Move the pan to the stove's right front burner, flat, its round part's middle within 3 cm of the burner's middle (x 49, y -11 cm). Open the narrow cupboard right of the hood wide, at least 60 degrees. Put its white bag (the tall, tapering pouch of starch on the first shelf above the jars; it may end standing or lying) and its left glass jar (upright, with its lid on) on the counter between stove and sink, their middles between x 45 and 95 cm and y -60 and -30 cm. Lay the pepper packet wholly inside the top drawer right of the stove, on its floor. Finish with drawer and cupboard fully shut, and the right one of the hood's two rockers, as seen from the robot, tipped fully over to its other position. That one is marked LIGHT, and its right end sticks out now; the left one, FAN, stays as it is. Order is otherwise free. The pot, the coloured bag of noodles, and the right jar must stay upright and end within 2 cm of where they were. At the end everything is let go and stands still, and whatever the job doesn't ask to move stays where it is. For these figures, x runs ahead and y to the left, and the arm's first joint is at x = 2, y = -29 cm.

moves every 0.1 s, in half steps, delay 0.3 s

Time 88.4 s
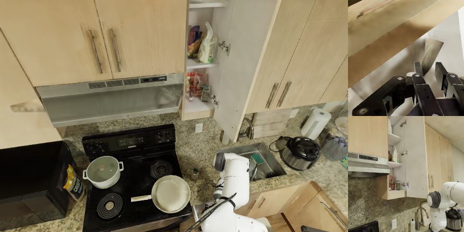C541 R557883403448584513418446519024e577715395

R537524484495480480500
R537506484496476486500
R533490481496470491500
R527454481498466501500
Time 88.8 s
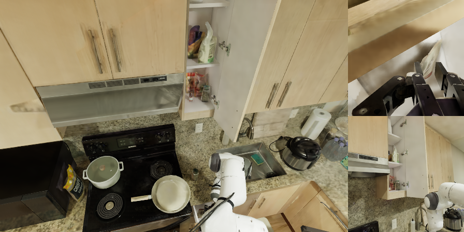C541 R560886403456589508412455515024e571716396

R517420484498464510500
R508390483497462517500
R503374481495462522500
R499386478495470518500
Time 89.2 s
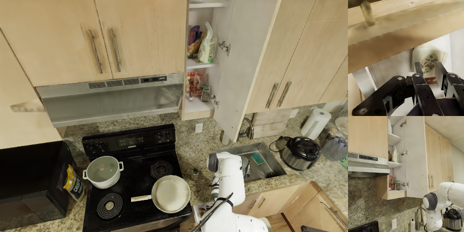C541 R564884402458591502409458502024e569713397

R496406477494476516500
R493440475495484509500
R493466475494490505500
R494484476495494502500
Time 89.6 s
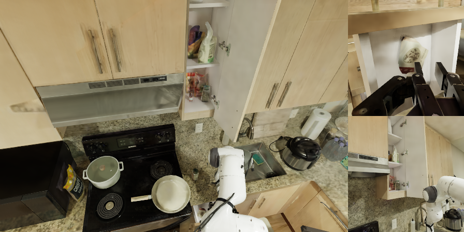C541 R566870403450586494415450487024e569702397

R495492478495494502500
R497494484496496500500
R499496487
R500496491
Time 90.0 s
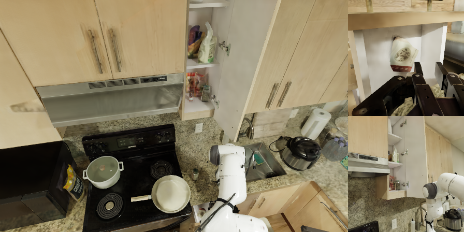C541 R565864401448585492417447484024e569697396

R502496495
R501496497
hold
hold
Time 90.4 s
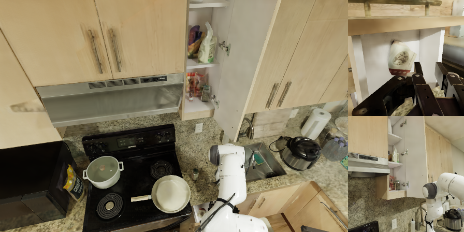C541 R565864400448585490417447484024e569697396

hold
hold
hold
R507504473500500504495
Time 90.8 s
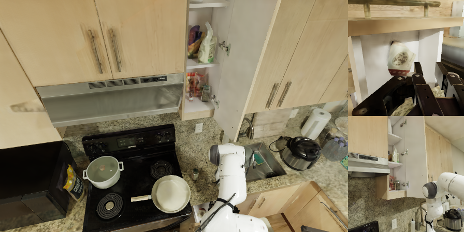C541 R565863399448585489417447484024e569696396

R515504445499500512495
R523506409498498521488
R530508386500500529492
R533514373499500533485
R533520369502500534491
R524546397504500529491
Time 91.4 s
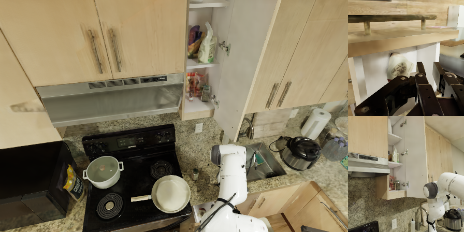C541 R567863391445582486419443486014e572697395

R513572426505500522500
R502598466507498515500
R497616493507496510500
R492626506506496508500
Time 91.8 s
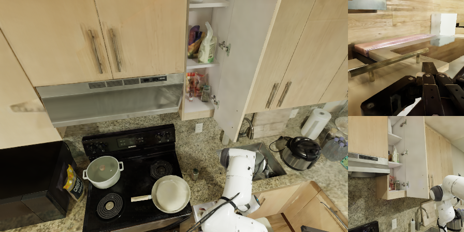C541 R572865371434574485427433489001e584703393

R490630511508498507500
R491616509507500506500
R494602507505502506500
R495572509505504506500e526572471
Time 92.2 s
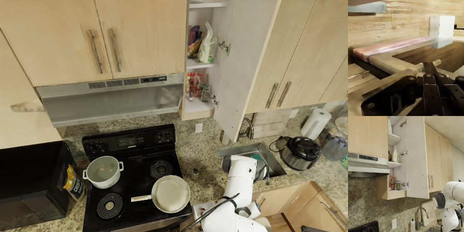C541 R573877368433572484429431488001e588715391

R496550511504504505500e526548475
R494532525504510505500
R492524536504514505500
R490520546503516503500
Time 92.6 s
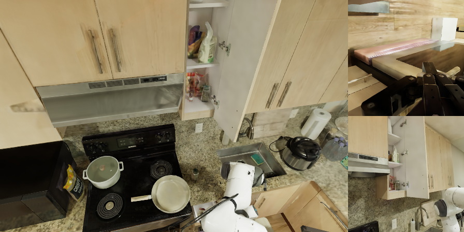C541 R573888367432572483430430486001e588726389

R484520549503518503500
R481518561503524503500
R479518571505532502500
R477516591508542503500e538512477
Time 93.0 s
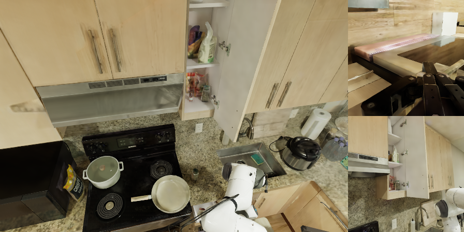C541 R572889371431571486430430489001e590727388

R474516613508550503500e541510475
R475516625509554500500
R477514631509556500500
R480512632508554499500
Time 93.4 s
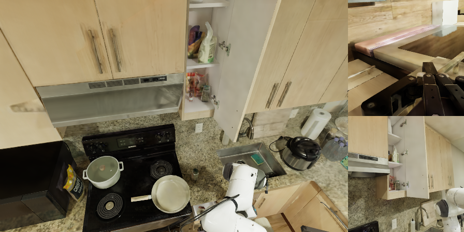C541 R570890377430571492429430498001e591727388

R481510629506554499500
R485508623506548499500
R486508616506544499500
R492508600506534499500
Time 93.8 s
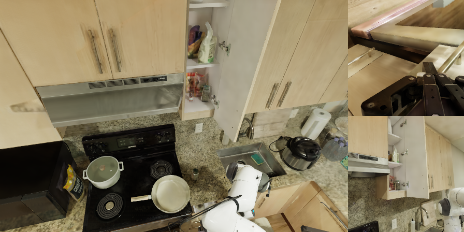C541 R567890391430571509430430513001e595727386

R496508585506528499500
R499508575506522499500
R500510568506518499500
R499510566506516499500
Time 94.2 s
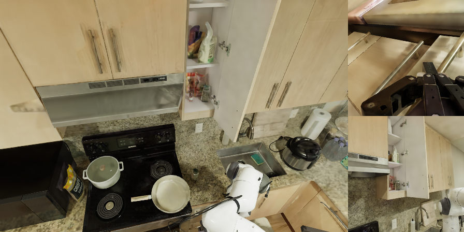C541 R564890403433571520433430524001e595727385

R498512564504514500500
R500512555504512500500
R503514545504510500500
R502514534504510498500
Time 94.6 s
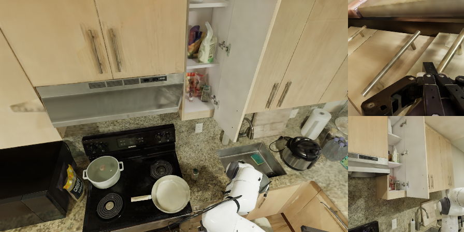C541 R563890409434571523434430527001e594727386

R501516528504508498500
R501516526504508498500
R501516526504508498500
R502516523504508498500
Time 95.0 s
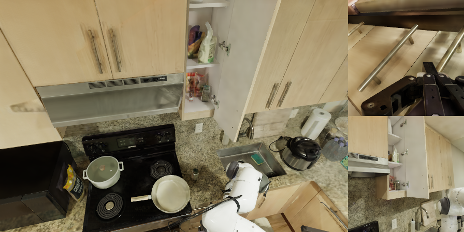C541 R563889412434571524435429527001e594727386

R500512520504506500500
R499506518504504500500
R500502515
R500498515
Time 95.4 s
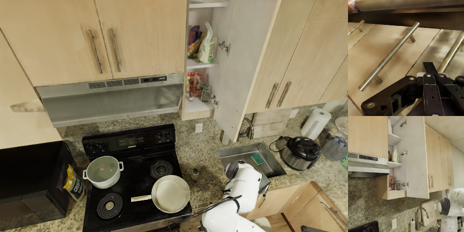C541 R563891413435571526435430529001e594729386

R499498513
R499496513
R499496513
R507486492
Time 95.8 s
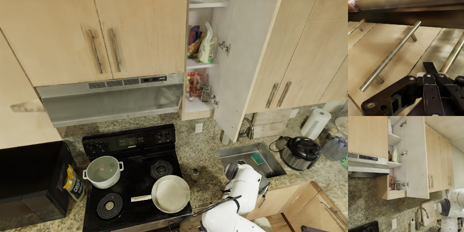C541 R563892413435571526435430529001e594729385

R515474469
R520450456494510505500
R522426442480518509500
R517388440456534520500
R511358442435546527500
R506324449421554529500
R499300450414556528500
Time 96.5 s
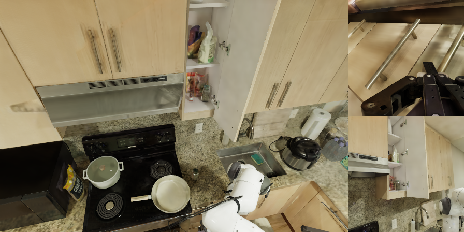C541 R566889412436571529439430537001e596726385

R490282452421546514500
R480272454430534501500
R473268455438524488500
R473270455441520480500
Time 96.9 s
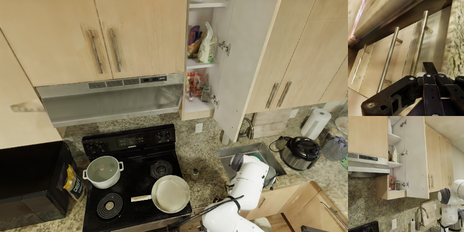C541 R569870413435572525465443574001e596707387

R474272457446520478500
R478276461450522476500
R479280468460528479500
R480286474468532482500
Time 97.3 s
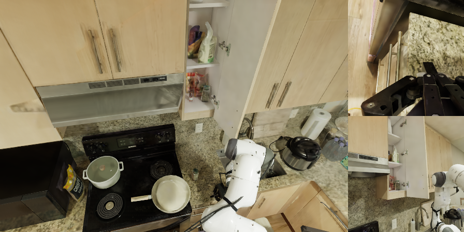C541 R566841416441579513478468592001e583677386

R477292482477536484500
R477298488483538486500
R475304494488540488500
R472308497490542487500
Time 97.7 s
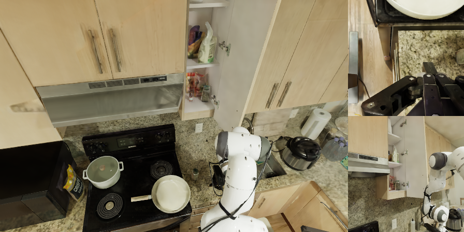C541 R562811422450586507490486599001e566651373

R471312500492542488500
R470316500492542488500
R473322503496540491500
R474326505499536494500
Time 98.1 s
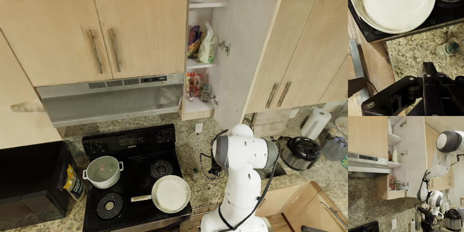C541 R557782430457590513510491599001e559635351

R475332507504532498500
R475334507506526504500
R480336513510520507500
R484336518513516510500
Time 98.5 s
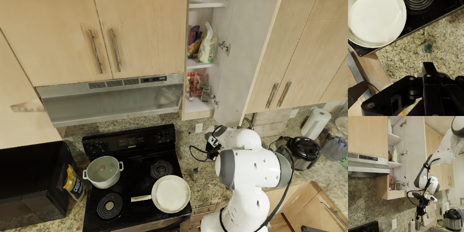C541 R552753440465591523530488595001e557628330

R488340523515514509500
R488342527515512509500
R485344531516512511500
R484346533516512511500e504504461
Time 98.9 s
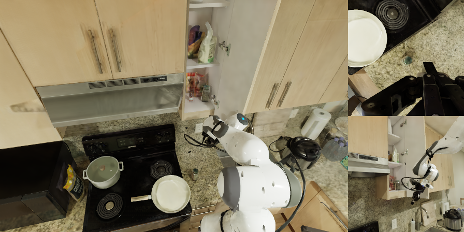C541 R547725448465586537542479588001e555627315

R485348535516512512500e507504471
R486348537517512514500
R491346539518516516514
R496346541519518518510
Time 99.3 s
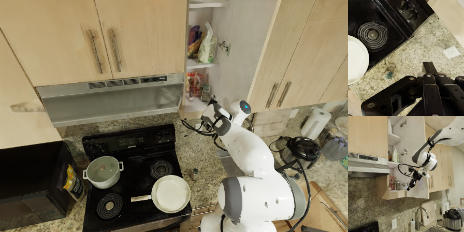C541 R544697457464578551549469581001e555627308

R502344543521522521529
R506342543522526525519
R509342544521528528538
R513342544521530528529
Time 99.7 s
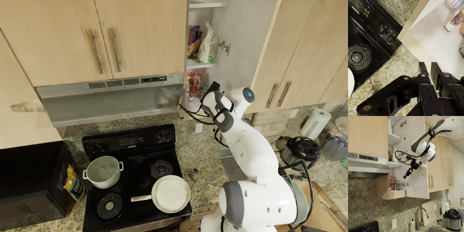C541 R541670465463567564558462572013e555628305

R515342548524530529540
R519344553524532529530
R520348564527530527537
R523350575529528526528
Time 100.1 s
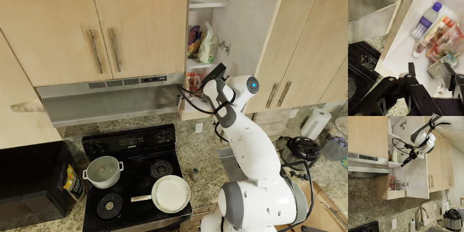C541 R541641471465551578572461558046e554628306

R522354589535526524519
R523358601540524521509
R520376603539520518500
R519392601537518514500
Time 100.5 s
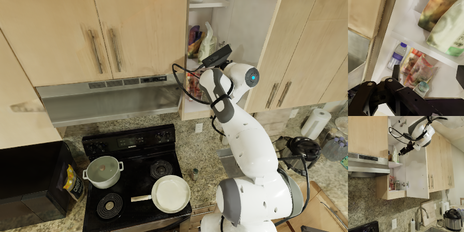C541 R541613478471531591584464539083e553627310

R517422587529512511500
R514444570523508507500
R512472552512506501500
R511490534505504498500
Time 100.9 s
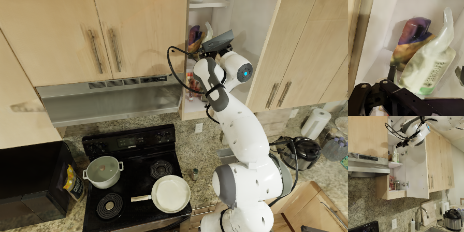C541 R542591489479508597591466523087e552627322

R512504521
R511510515
R510514513
R510518513498502495500
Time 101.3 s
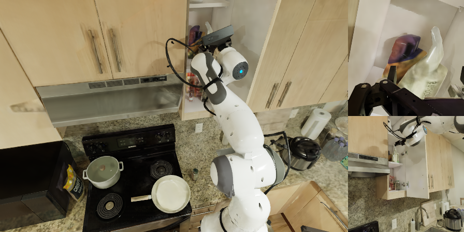C541 R542584495481500598593468518087e552628330

R509516511498502495500
R510512509
R508506503
R506502499
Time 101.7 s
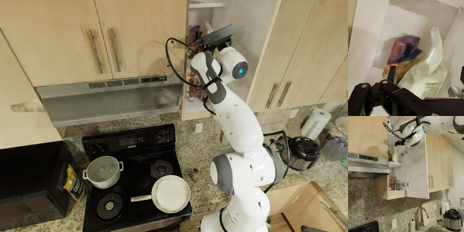C541 R542585496481500598593468518087e552628331

hold
hold
hold
R497500497
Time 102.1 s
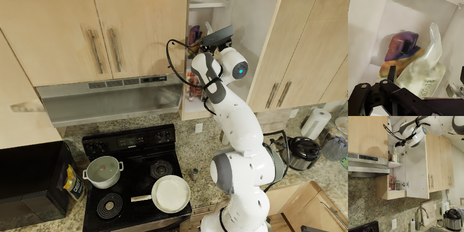C541 R544586497482501598593466517087e552628332

hold
hold
hold
hold
R498500521509504500500
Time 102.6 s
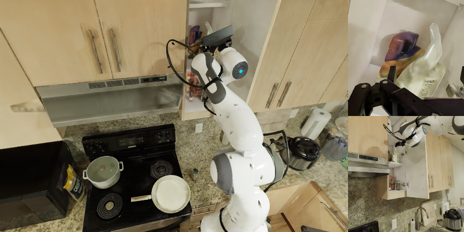C541 R543586497482501598592466517087e552628332

R498500545516508502500
R496502574524512505500
R495502596528514505500
R496502585522512505500
R500494588520512506500
R510486590521512508500
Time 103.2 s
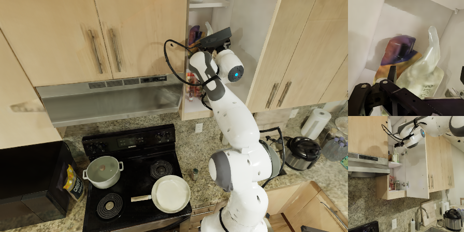C541 R543586501485493599593464511087e551630337

R516482589519510509500
R520482588517508510500
R524482583513506510500
R517478578510506507500
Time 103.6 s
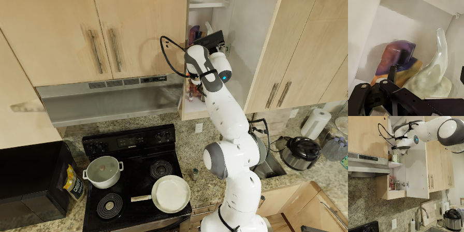C541 R540587512490485598593463504087e549635352

R502480567508502507500
R489482560505498506500
R488488542502496505500
R495492528502496505500
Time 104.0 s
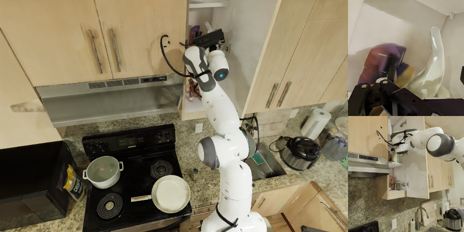C541 R544585523495479598593464498087e546643365

R499494518501496506500
R501496513501496506500
R502498510499496507460
R503502512498496505460
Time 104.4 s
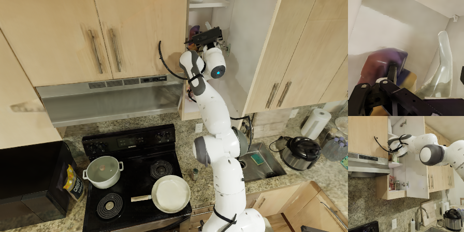C541 R542584528495478597593464497087e543650372

R505504511498498505460
R507504510499500503460
R503506507499500503460
R501508506498500501460
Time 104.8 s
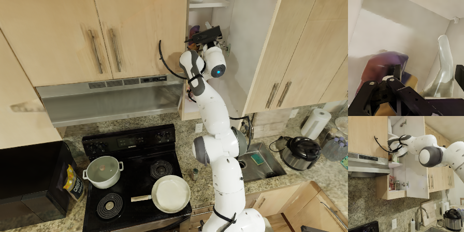C541 R542582528494477597594466498071e543651373

R502510505497500499460
R502512505497500497460
R502512504498500496460
R502512504499500498460
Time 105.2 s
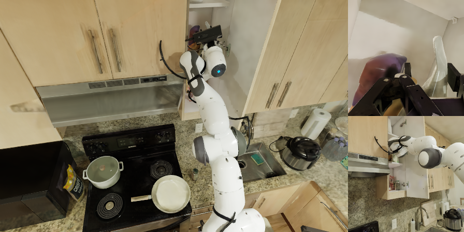C541 R542582529494477597595468498050e543652374

R502512504499500498460
R500510504
R500510504
R500510504
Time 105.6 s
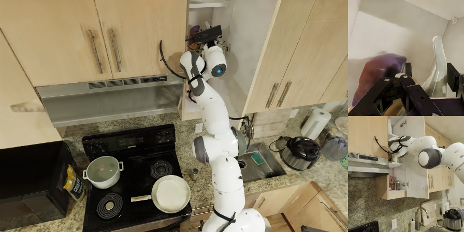C541 R542582529494477597595468498049e543652374

R496494495
R494476487
R491462475
R491446465499498498490
R491448441496488500460
R492448418492480501460
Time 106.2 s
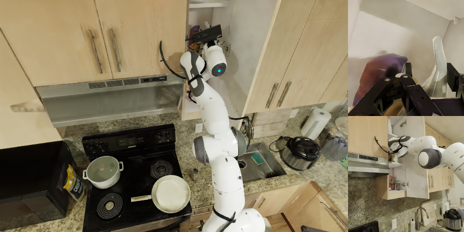C541 R542581529493478597594467499047e543652374

R490454390489470500463
R483462369488464499465
R473474348489462496466
R465488334491462495466
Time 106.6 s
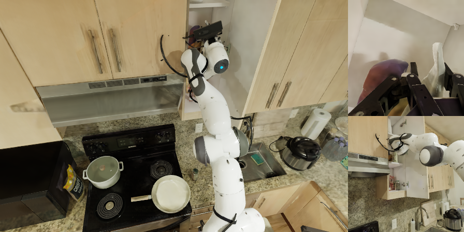C541 R541577526489480597594466504035e544648369

R457508311493462494467
R458526293496462495490
R459570297500464496490
R463610304501468497490
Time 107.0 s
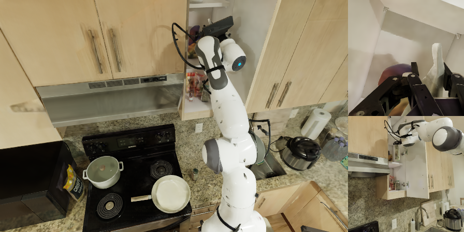C541 R541573510473485595592468521034e550635351

R471654338504472498490
R477682366504478500490
R481692388507480501490
R481690399509482500490
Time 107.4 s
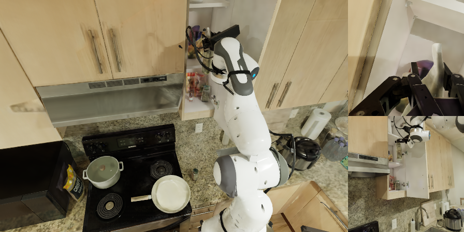C541 R536580489456485589587467537033e555628327

R481682403510482502490
R483672403512484503490
R484664406513484505490
R489660411513486505490
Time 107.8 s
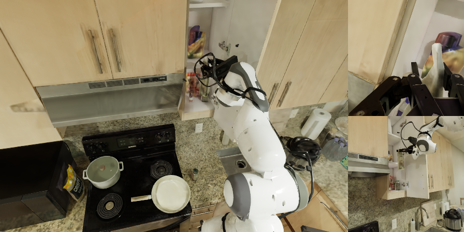C541 R534610478447485584583468546033e559627311

R495658419513488505490
R500656428513490505490
R507656438511492506490
R512656449511494504490
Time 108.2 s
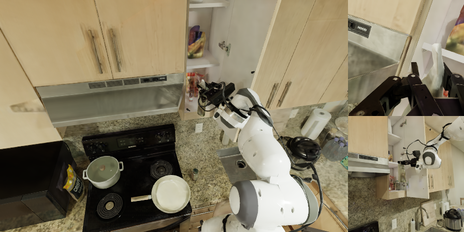C541 R532639470439483578578468554033e562628306

R520658462511498504490
R523660472510498502490
R526662480509500500490
R527664486509498500490
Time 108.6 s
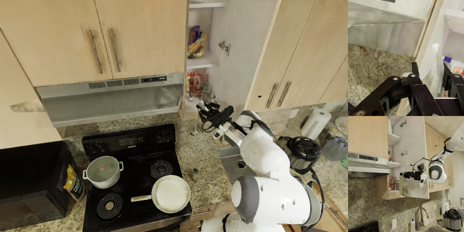C541 R533667462434481573574469559033e564628309

R528666490508498499490
R529670491507498497490
R536672497507498497490
R539672500507496497490
